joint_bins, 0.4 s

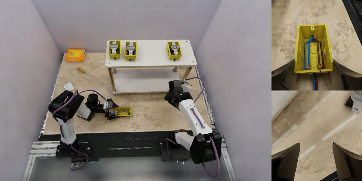R joints 6 61 44 -45 22 44, 236 -320 117, 45 -33 -83, -67 -74 -7, 67. L joints -25 112 24 60 66 26, 220 35 31, -7 -98 -18, -100 7 1, 60. Camera -166 -26 983, 50 -6 -87, -7 -100 3

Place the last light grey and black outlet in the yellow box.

93 132 126 144 132 114 202 128 128 128 128 128 128 58
